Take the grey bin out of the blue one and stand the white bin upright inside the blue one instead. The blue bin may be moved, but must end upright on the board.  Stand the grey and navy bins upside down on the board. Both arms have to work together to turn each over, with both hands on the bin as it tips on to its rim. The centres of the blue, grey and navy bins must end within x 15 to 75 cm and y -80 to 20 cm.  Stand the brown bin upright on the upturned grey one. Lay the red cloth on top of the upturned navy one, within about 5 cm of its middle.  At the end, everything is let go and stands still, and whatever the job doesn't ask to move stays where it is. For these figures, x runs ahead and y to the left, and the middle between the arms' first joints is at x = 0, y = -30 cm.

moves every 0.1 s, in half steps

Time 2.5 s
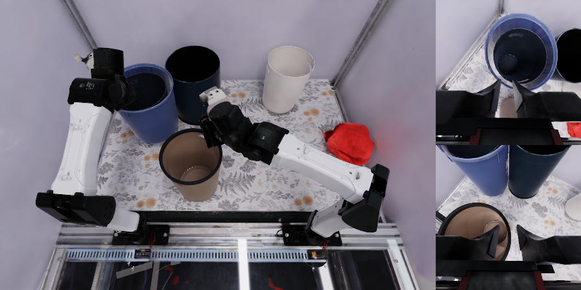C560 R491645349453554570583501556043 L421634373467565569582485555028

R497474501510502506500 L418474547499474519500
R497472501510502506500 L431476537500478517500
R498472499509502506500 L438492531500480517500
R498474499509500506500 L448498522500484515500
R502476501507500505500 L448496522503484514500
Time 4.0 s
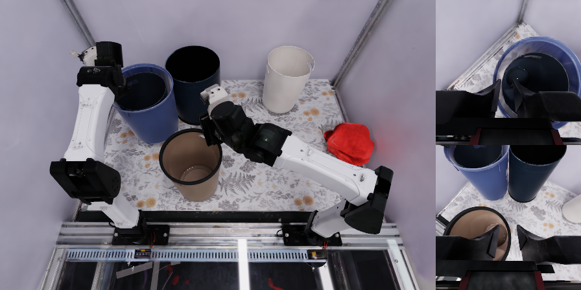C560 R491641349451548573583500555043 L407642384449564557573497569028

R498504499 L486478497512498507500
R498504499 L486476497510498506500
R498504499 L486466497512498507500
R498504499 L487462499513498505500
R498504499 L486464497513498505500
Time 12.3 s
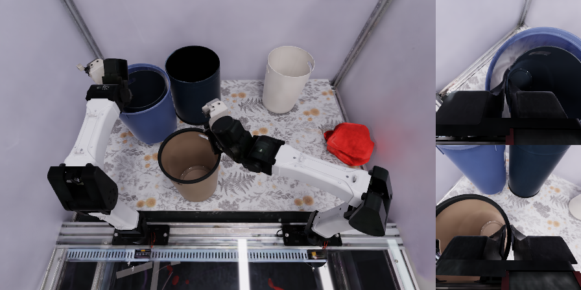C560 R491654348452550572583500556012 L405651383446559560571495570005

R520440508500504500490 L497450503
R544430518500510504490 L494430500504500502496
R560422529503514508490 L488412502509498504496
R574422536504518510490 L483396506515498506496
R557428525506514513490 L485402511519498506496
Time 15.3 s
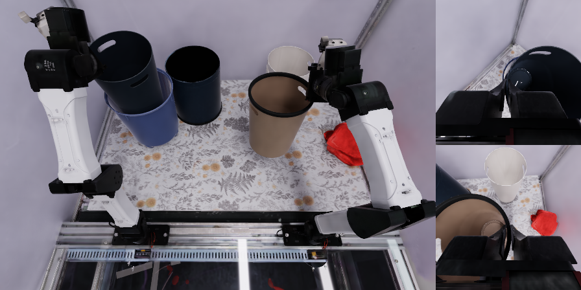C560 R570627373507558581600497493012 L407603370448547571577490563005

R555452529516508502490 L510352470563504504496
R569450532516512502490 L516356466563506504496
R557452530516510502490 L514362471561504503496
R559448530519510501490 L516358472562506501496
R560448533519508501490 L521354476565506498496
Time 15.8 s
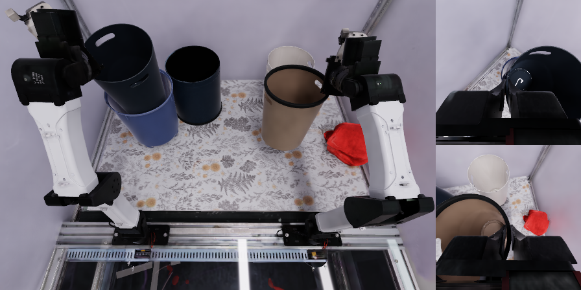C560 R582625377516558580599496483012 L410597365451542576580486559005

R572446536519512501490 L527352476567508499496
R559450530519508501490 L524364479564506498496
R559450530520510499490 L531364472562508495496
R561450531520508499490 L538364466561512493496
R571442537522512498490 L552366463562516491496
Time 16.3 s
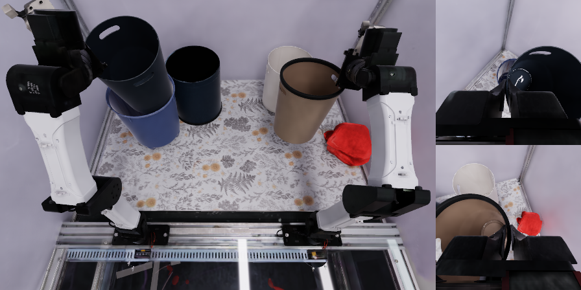C560 R595623380524557579596496474012 L416591362455536582583483553005

R559446535522508500490 L542372465558514489496
R562450534520510498490 L553380459558516485496
R563450536522510498490 L563384456555518481496
R573446543523514496490 L579390454552524478496
R559448535523510496490 L563392463553520476496
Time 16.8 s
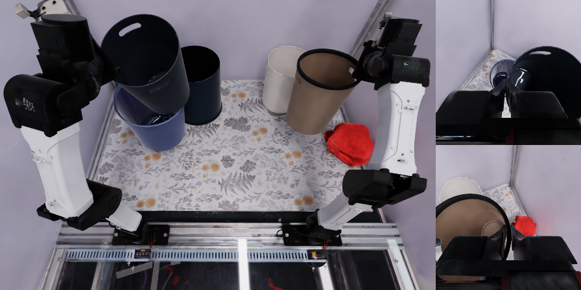C560 R611620386533555577592497462012 L431587357472531591591478536005

R564450539525514497490 L556402464547516474496
R566450540526514495490 L554410464543514474496
R577444551530518495490 L567414462539518473496
R566444544528516496490 L553418472537514472496
R568448549529520497490 L547424476535510471496
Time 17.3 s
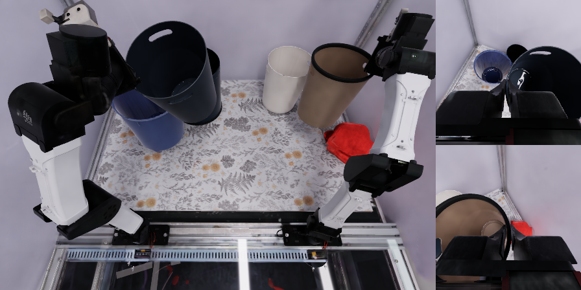C560 R622621392540554574589497454012 L446587352489531594595475519005

R565448557534522496490 L548424478534506470496
R568452562536526497490 L564428476532510470496
R556454553533522498490 L551422482534508469496
R555462557533522498490 L545434490530504469496
R552468558534524496490 L545444497525500471496
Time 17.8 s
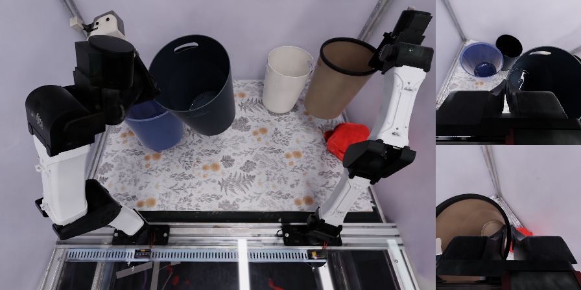C560 R633625401549553570582499443012 L459591348502535594597476507005

R555472566534528496490 L558450495525502471496
R548464558535524495490 L547438495526502467496
R542476556530524495490 L549452502523500470496
R535492547525524497490 L546454508520498472496
R532500550523524496490 L559468509519498475496
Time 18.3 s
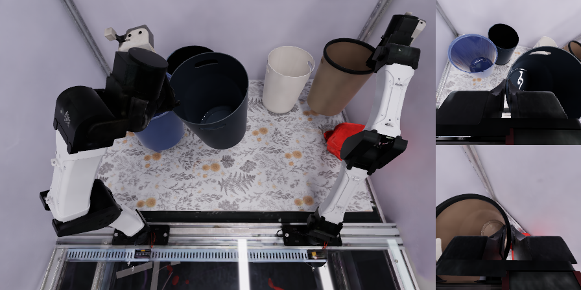C560 R640634409557552563574499433012 L470597345508541591598480500005

R525490549524520495490 L552458510520498472496
R515496547521518496490 L555468514517496474496
R508498544521518496490 L555470518517496474496
R504502543520520498490 L565480516516496476496
R505490536520516498490 L554474515517496474496
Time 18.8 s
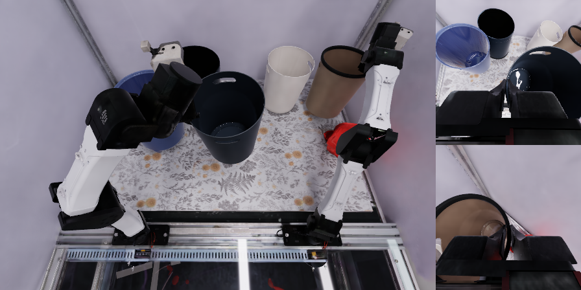C560 R642646414563555555567497426012 L481607343511548587599487495005

R506492533522516498490 L559474520517496474496
R505494524521514502490 L561476525518494473496
R504496517518516503490 L571484522517496474496
R503480519521512502490 L565476522519496473496
R503478519522512500490 L566480524518496473496
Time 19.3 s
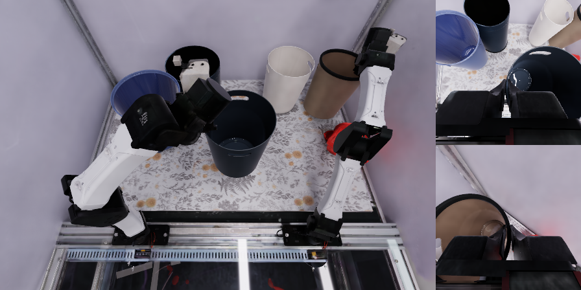C560 R643652416565557550562498422012 L490618342510555583599494492005

R500482517519512501490 L567482525518496473496
R498488514517512500490 L574490526518498473496
R498488514515510500490 L567480525518498473496
R498490514513510499490 L572488525518498473496
R499494513512510498490 L574488526516498472496
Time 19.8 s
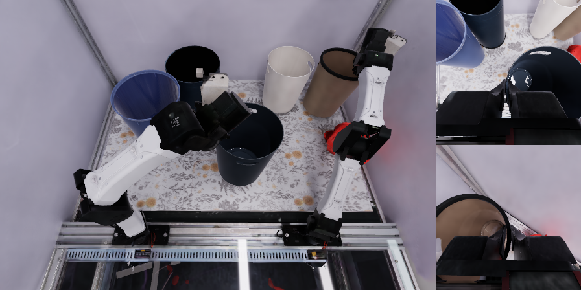C560 R643653417567556549558501419012 L497628342509559580599500489005

R499498513511512500490 L582500522513500473496
R499498513509510499490 L573488523516500472496
R499500513509510499490 L575496524513500473496
R499504508507510499490 L575500522513500473496
R496506505505510498490 L582506520513502473496
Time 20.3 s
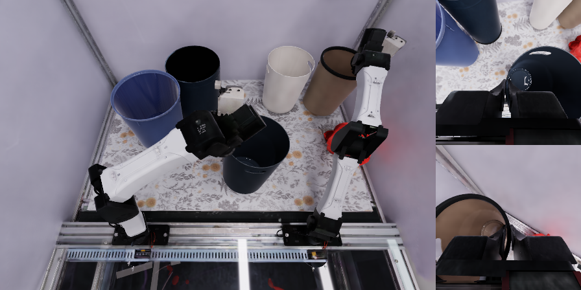C560 R643654417569555547554503416012 L505640342508563577599504486005

R498506506505508498490 L575496522514500471496
R498506506504506500531 L575502522513502473496
R499504502503504499531 L572498525514502471496
R500504500502502501528 L570498524516502470496
L564484524516502470496
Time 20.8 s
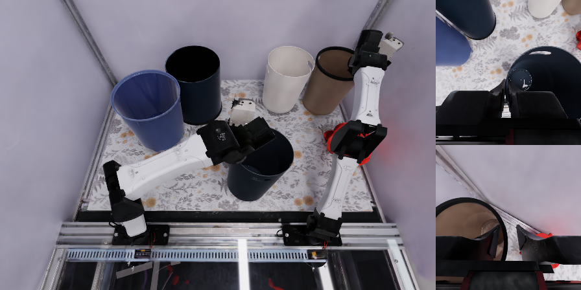C560 R643656418570555545552503415041 L512651341509566574598507483005

R499492502 L561480525516502470496
R499486502 L556484523513502473496
R501480503505500498500 L552490521514502476496
R501482503 L546488519513502479496
R500478500 L540490518510502480496
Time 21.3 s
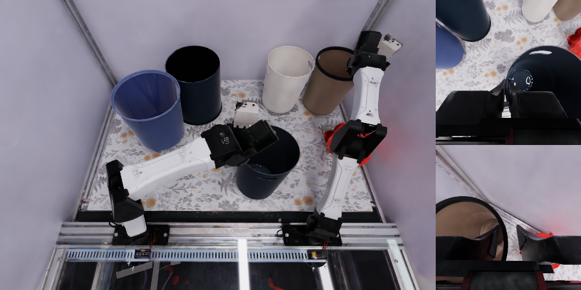C560 R643656418570555545552503415041 L516653342513564576598502482005

R500482500 L534494516509504484496
R500488500 L531494515509504484496
R500488500 L526496515508504486496
R501494498 L523500513507504488496
L519502512506506490496
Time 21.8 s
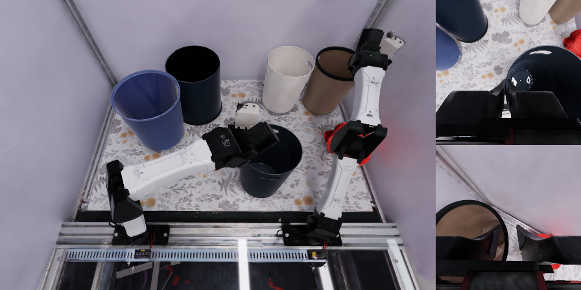C560 R643654418571554546552505415041 L518654343515562577598499482005

R499506497 L517504511506506491496
R499508497 L517502511505506493538
R499508497 L519502512505504493538
R499508497 L519498512505504493533
R499508497 L519480516508502490500
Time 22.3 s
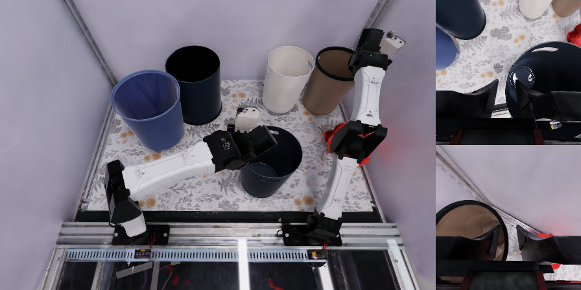C560 R643654418571554546552505415041 L518658342516564575598499480041

R499508497 L518470518512502487500
R499506497 L518468520512500487500
L518470518512500487500
R498496499 L516472515511500489500
R500492500 L513474512510500491500
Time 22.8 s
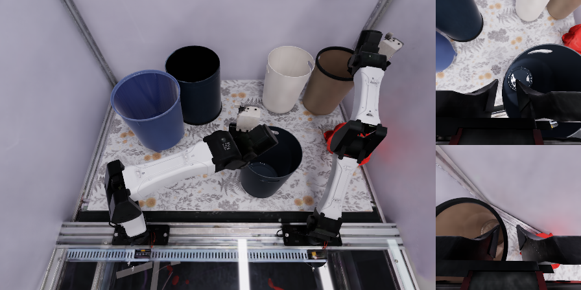C560 R643656418570555545552503415041 L520657343518563576598497478042

R500490500 L507478509507498494500
R500490500 L501484507506498496500
R500492500 L498488504
R500492500 L497488501
R500492500 L498492499
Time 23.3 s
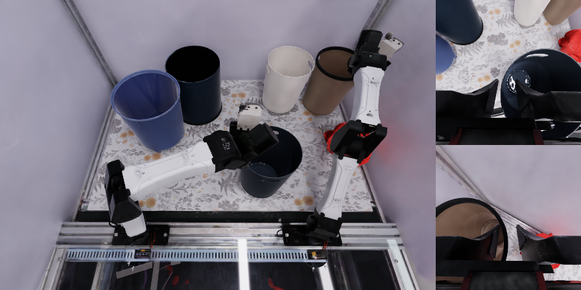C560 R643655418570555545552504415041 L521656344519560578598496479042

R500492500 L496494498
R500494500 L496494498
L496494498
R500506500 L498494499
R500506500 L499494497
R500506500 L499494497
R498506499 L499496497
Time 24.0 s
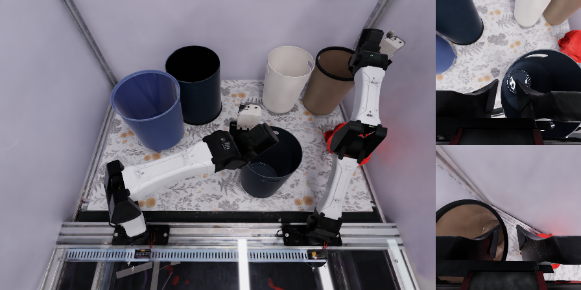C560 R643654418571554546552504415041 L520655344519560578598496479042

R500506500 L498496499
R500506500
R500504500
R500504500
R500504500
R500504500
R500504500
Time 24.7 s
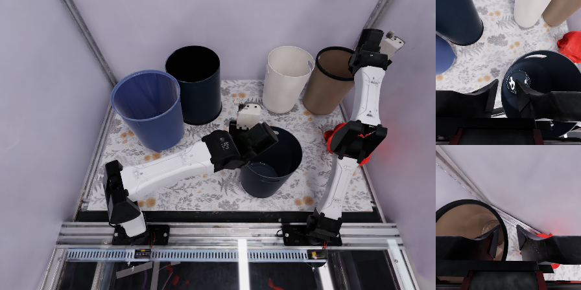C560 R643654418571554546552504415041 L520655344520559578598495479042

R500504500
R500504500 L498504499
R500504500
hold
R500496500501500498500 L501492498
R500488500504500495500 L501482498
R500470500506500490500 L500470500
R501442503514500486500 L502466501
R503386508525500476540 L500464500
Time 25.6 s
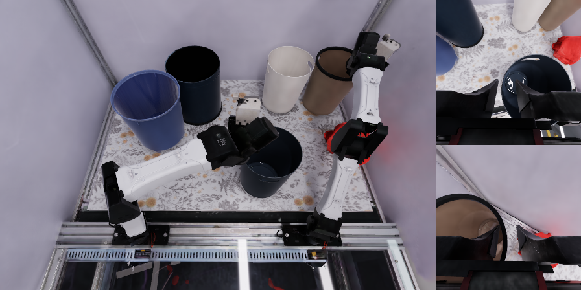C560 R643656417571554545553500415047 L520647344522557579597492479042

R505354509532502468540 L500462500495500507500
R492340482531498476539 L499462502496500509540
R477334456529494488512 L499468502497500512540
R479366455524494495508 L497498503496500516538
R475400440516490509500 L491506511492498510512
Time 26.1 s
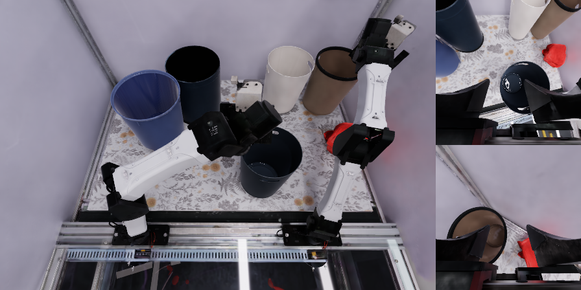C560 R641636414575542551555505416090 L521633343525555580597488478083

R466446434506486522500 L485510520485494505508
R463484437498482532500 L488508525485494500500
R460500428495484539500 L490514530478492491500
R456504422495484543500 L490530530470492484500
R459506425496486542500 L493538527468494483500
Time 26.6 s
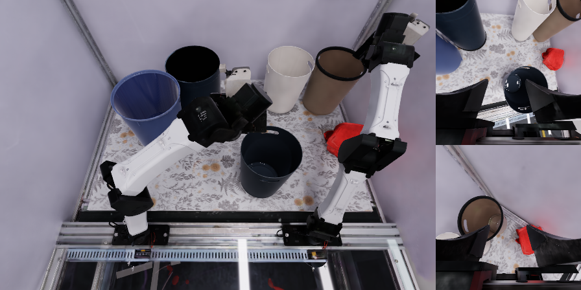C560 R634630401564553556560512421090 L515629349523559577597482485090

R452506422497488544500 L497542529465492479500
R445506422498488547500 L500542526465494475500
R448512427497490544500 L504538521465494475500
R444516425496492546500 L503540525464494472500
R442518425496494548500 L504544523464494472500
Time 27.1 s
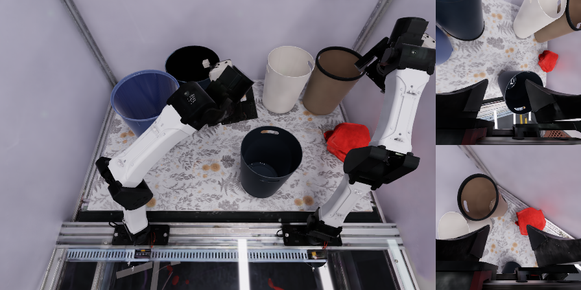C560 R626631387547568557561522423090 L511632355527568569594467495090

R444518430496496546500 L505544519466494473500
R443522427496498548500 L504550521464494472500
R441524427495500550500 L506546522463492468500
R446522437496500546500 L509536521468494468500
R444524436496504548500 L511534522467492465500
